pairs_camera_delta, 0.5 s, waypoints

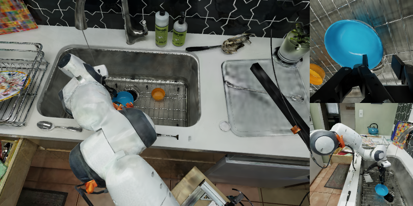R -228 -48 1064, 36 33 87, -84 -30 46, 42. Camera 1012, 0 -48 -88

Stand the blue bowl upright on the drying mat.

position x=+8 y=+14 z=+42 rotation rx=-0.3 ry=+0.6 rz=+3.0 grip=-1
